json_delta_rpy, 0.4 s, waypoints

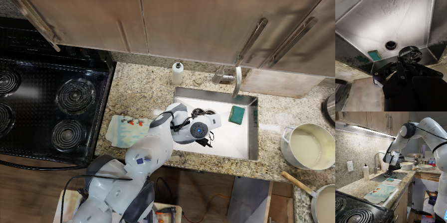R 614 -427 54, 42 -20 -89, 43 91 0, 6. Camera 294 -253 1131, 30 3 -95, 12 -99 0

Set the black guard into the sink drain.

{"arm": {"position": {"x": 41.9, "y": -88.3, "z": -71.7}, "rotation": {"roll": -0.1, "pitch": -0.2, "yaw": -13.7}, "grip": 0.00}}
